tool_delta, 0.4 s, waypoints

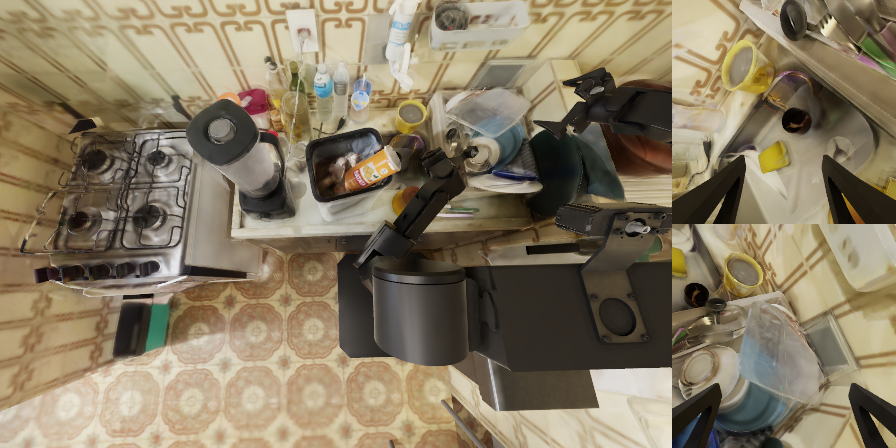R 578 485 448, -38 61 70, 42 -56 71, 98. L 322 657 379, 6 65 75, 63 56 -54, 59. Camera 822, 0 97 24, 100 0 0

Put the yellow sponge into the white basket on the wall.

R500500500501500499501 L466469537502491480510
